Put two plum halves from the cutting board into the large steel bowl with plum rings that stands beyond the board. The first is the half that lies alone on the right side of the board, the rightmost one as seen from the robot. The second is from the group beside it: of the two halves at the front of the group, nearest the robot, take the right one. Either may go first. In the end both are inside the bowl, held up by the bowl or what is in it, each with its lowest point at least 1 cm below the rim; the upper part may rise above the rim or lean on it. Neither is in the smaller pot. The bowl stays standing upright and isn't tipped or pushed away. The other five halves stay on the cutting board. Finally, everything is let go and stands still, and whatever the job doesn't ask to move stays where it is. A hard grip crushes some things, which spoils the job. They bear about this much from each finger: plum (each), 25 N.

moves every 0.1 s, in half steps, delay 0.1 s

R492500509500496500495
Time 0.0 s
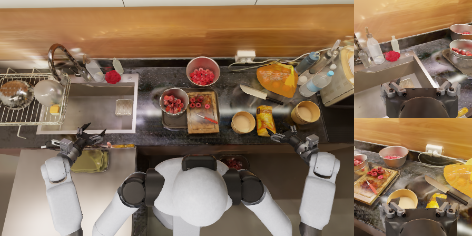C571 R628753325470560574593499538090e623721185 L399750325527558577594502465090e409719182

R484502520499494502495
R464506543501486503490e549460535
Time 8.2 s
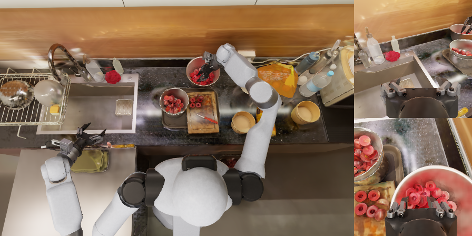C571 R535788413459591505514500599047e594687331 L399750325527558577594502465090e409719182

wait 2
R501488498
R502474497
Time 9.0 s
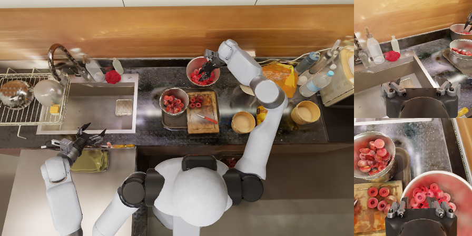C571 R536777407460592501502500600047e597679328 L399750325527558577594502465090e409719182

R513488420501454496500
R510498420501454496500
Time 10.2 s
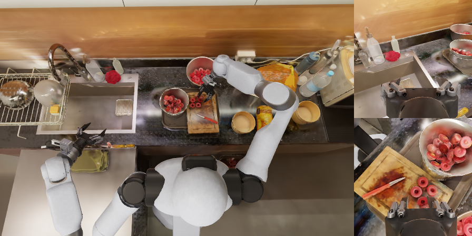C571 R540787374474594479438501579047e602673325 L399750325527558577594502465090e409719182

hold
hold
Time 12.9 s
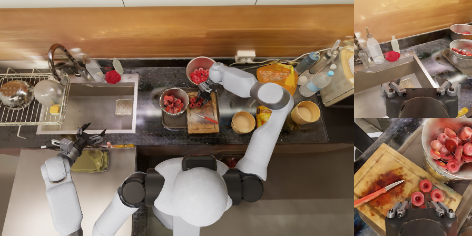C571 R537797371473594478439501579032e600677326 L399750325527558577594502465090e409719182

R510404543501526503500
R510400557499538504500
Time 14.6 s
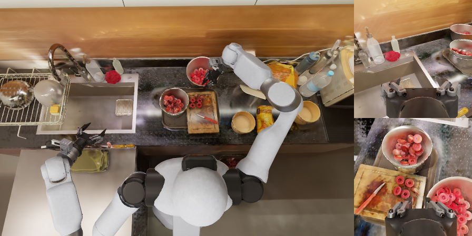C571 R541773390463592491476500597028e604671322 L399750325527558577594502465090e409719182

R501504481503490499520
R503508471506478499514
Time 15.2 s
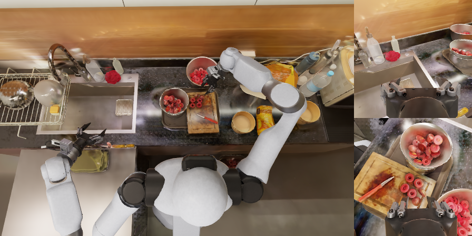C571 R541776383468594489451494587047e606668321 L399750325527558577594502465090e409719182

R498526463511456495500
R498528467511460495500
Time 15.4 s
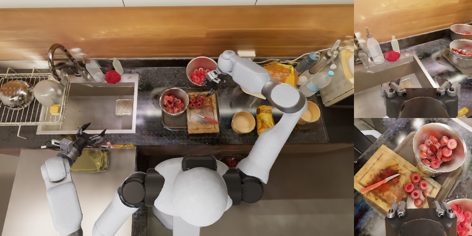C571 R541778379471595488437491577047e606668320 L399750325527558577594502465090e409719182

R498528470509464497500
R497528476507472497500
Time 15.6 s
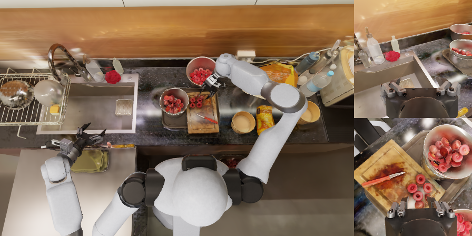C571 R541781376474596488427489567047e606667320 L399750325527558577594502465090e409719182

R497528479505478496500
R497526483502486497500
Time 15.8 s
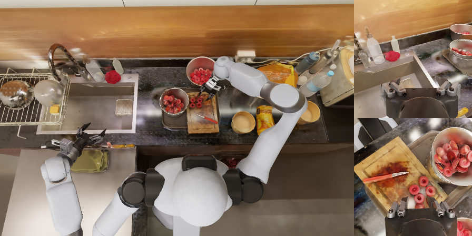C571 R541783375476596488421487560047e605667320 L399750325527558577594502465090e409719182

R496524488498494499500
R499514494
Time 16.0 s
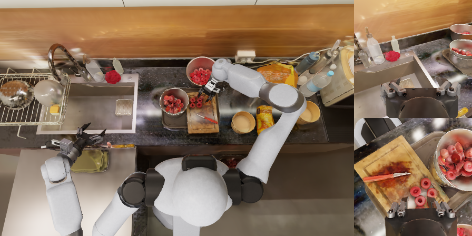C571 R540786373477597488418488556047e605668321 L399750325527558577594502465090e409719182

R503506499
R503502502
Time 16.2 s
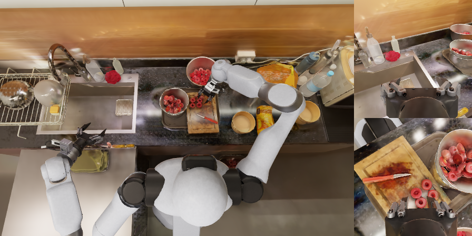C571 R540787372477596487418488556047e604668321 L399750325527558577594502465090e409719182

R503502502
R503502502
R503502502
hold
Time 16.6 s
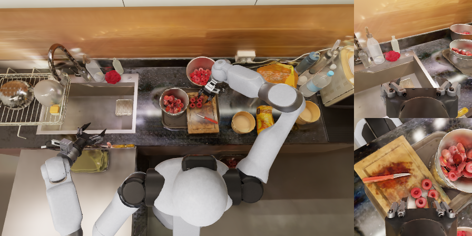C571 R540787373477597487418488556047e604668321 L399750325527558577594502465090e409719182

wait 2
R499512497
R496524495
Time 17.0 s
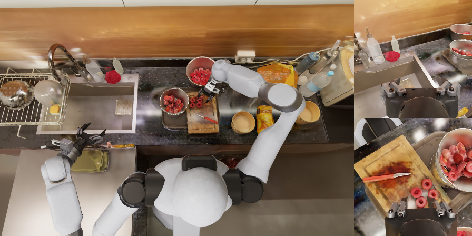C571 R540787373477597487418488556047e604669322 L399750325527558577594502465090e409719182

R491542492
R488554489501498498500
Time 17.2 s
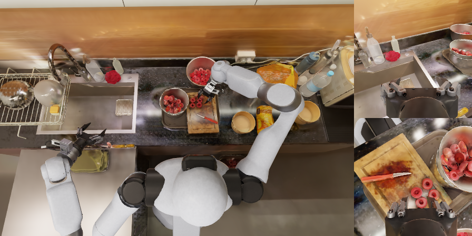C571 R540790373477597488418488556047e604670322 L399750325527558577594502465090e409719182

R491552489
R492540487
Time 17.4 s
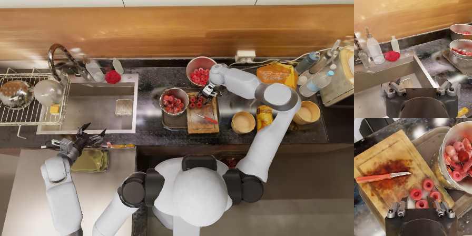C571 R539796372478597488418488555047e603672324 L399750325527558577594502465090e409719182

R494526491
R496518495
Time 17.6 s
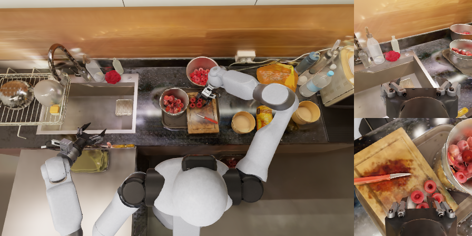C571 R538799371478597488417488555047e602674325 L399750325527558577594502465090e409719182

R497508498500500500495
R500502500500500500495
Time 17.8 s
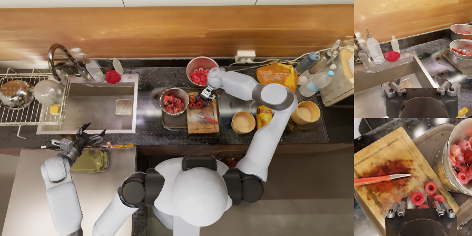C571 R537801371478597488417488555046e601675325 L399750325527558577594502465090e409719182

R500498500500500500490
R500498500500500500490
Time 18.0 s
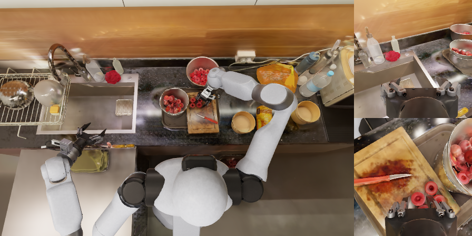C571 R537801371478597488417488555042e601675325 L399750325527558577594502465090e409719182

R500500500500500500490
R500500500500500500490
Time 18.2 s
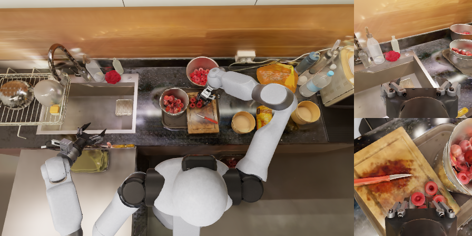C571 R537801370478597488417488555035e601675325 L399750325527558577594502465090e409719182

R500498500500500500493
R500500500500502500495
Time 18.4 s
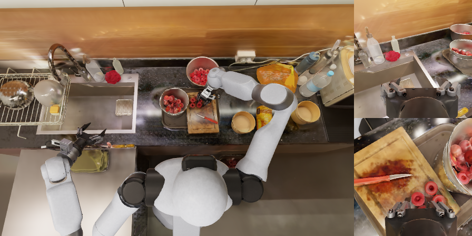C571 R537801370478597488417488555032e601675325 L399750325527558577594502465090e409719182

hold
hold
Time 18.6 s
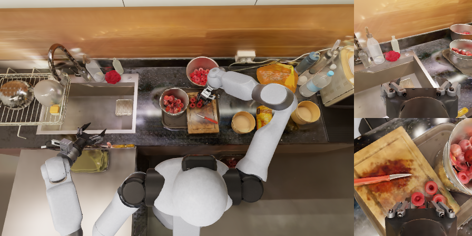C571 R538801371478597488418488555031e601675325 L399750325527558577594502465090e409719182

R498500499499500502506
R500486500
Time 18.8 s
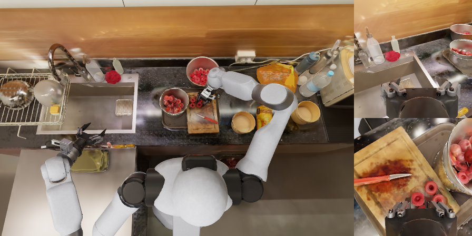C571 R537801371478597488418488555031e601675325 L399750325527558577594502465090e409719182

R502472504
R504438515499510502500
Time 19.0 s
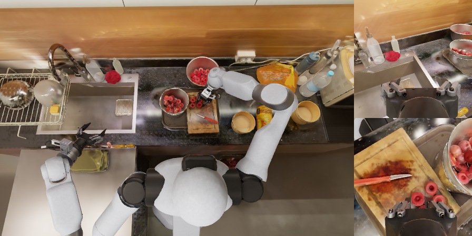C571 R538799371478597487418488556031e602674325 L399750325527558577594502465090e409719182

R506414521496520502500
R509410537495534504500
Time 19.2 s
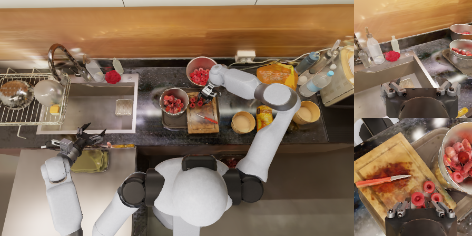C571 R538793371477596487421489560031e603671323 L399750325527558577594502465090e409719182

R510418550494542506500
R513434559494546506500
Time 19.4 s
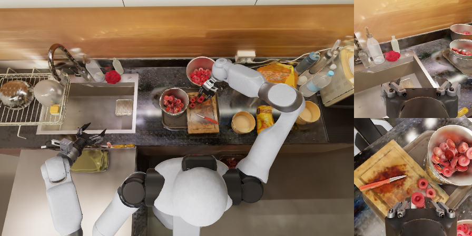C571 R539784375474596487430490570031e605668321 L399750325527558577594502465090e409719182

R512446565494548506500
R512464568491548506500e505516503
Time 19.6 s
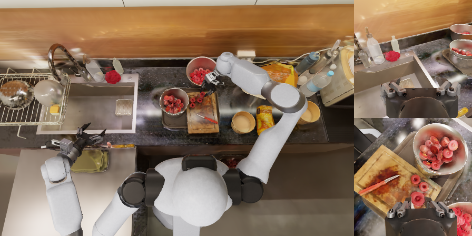C571 R540778380470595490443491582031e606668320 L399750325527558577594502465090e409719182

R512474573491546506500e501524510
R512490575493546507500
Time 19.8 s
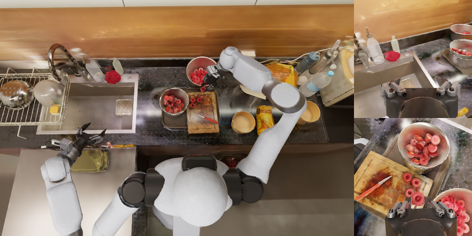C571 R541774387466594492458493591031e606669321 L399750325527558577594502465090e409719182

R511498577494546506500
R512510573492542504500
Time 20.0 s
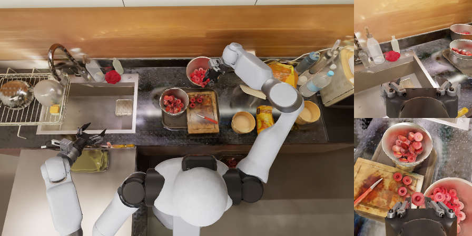C571 R543773394463593495474495597031e605672322 L399750325527558577594502465090e409719182

R511516570492536504500
R511522563495528504500
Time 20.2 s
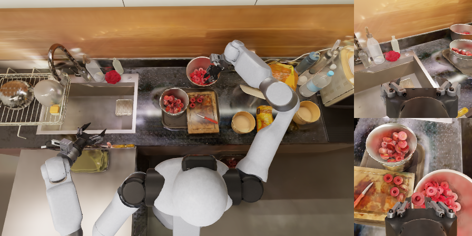C571 R544774401461592498489498599031e603675325 L399750325527558577594502465090e409719182

R511524555496522502500
R508518539499514502500
